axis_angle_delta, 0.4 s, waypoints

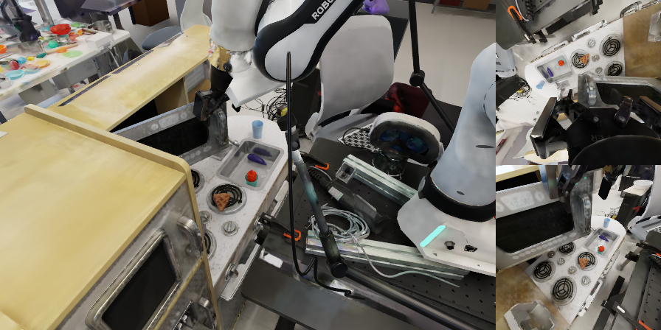R 522 44 359, 23 -9 -97, 35 94 0, 88. Camera 186 539 769, 34 -64 -69, -88 -47 0

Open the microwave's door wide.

position: 0.8 -2.1 1.5; rotation: 0.02 0.05 1.00 25.6
